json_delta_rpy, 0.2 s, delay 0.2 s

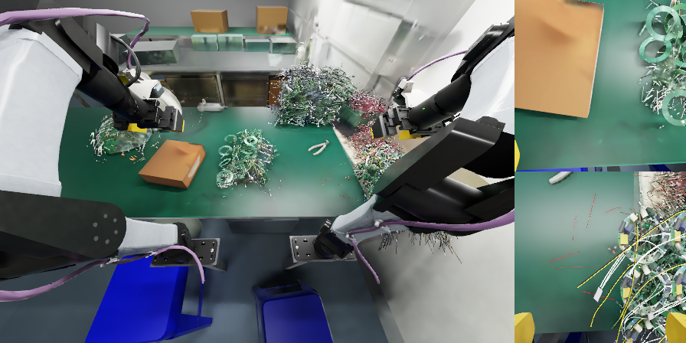R 248 -404 282, 40 -4 -92, -5 -100 3, 70. L 270 264 297, 44 -3 -90, -4 -100 1, 93. Camera -85 -1 552, 61 -2 -80, -3 -100 1

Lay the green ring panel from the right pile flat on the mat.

{"right": {"position": {"x": -6.3, "y": -24.7, "z": -4.1}, "rotation": {"roll": -0.3, "pitch": 0.4, "yaw": 0.0}, "grip": 0.61}}
